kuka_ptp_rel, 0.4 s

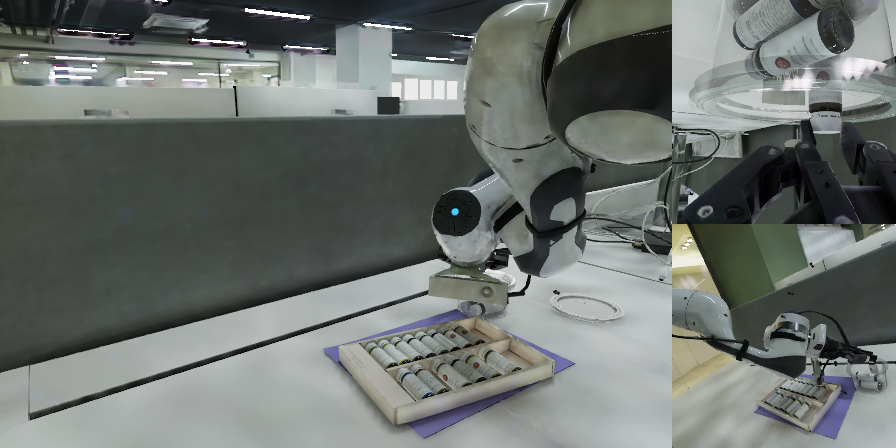R joints 35 77 -58 -99 -46 177 127, 715 -247 88, 44 -74 -52, 86 51 1, 21. Camera 150 503 393, 80 -55 -23, -57 -82 -2

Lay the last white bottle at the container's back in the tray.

PTP_REL {A1 1.34, A2 -1.58, A3 -0.62, A4 -2.04, A5 -0.53, A6 0.25, A7 -0.23}
GRIP(0.1)
